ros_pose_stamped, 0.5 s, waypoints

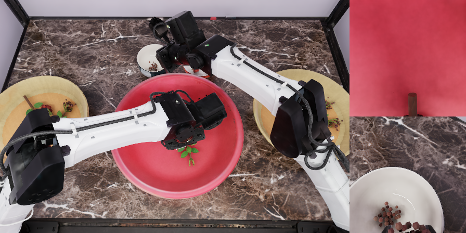R 514 48 80, 54 49 -68, 68 -74 0, 32. L 263 -17 33, 27 -6 -96, 26 -96 13, 8. Camera -2 2 706, 44 1 -90, 1 -100 -1
right_pose: {position: {x: 0.5141, y: 0.0483, z: 0.0796}, orientation: {x: -0.855, y: -0.333, z: -0.370, w: 0.145}}
right_gripper: {position: 0.0315}
left_pose: {position: {x: 0.2633, y: -0.0174, z: 0.0326}, orientation: {x: 0.980, y: 0.138, z: 0.132, w: 0.050}}
left_gripper: {position: 0.0081}

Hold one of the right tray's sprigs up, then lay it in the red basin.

right_pose: {position: {x: 0.4991, y: 0.0331, z: 0.1120}, orientation: {x: -0.856, y: -0.336, z: -0.367, w: 0.144}}
right_gripper: {position: 0.0377}
left_pose: {position: {x: 0.2633, y: -0.0175, z: 0.0326}, orientation: {x: 0.980, y: 0.139, z: 0.133, w: 0.054}}
left_gripper: {position: 0.0300}
